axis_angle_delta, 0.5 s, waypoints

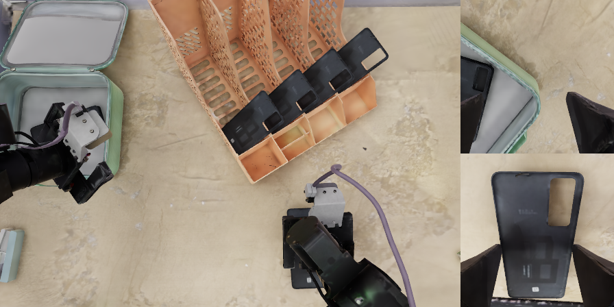R 201 -143 44, 32 4 -95, 4 -100 -3, 76. L 372 267 136, 36 -46 -81, -80 -61 -1, 88. Camera 299 1 713, 13 2 -99, -1 -100 -2

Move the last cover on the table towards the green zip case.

right position: 0.0 10.9 1.3; rotation: -0.09 -0.07 -0.99 13.1; gripper: 6.0
left position: 0.0 0.0 0.0; rotation: 0.90 -0.04 0.43 0.1; gripper: 8.8
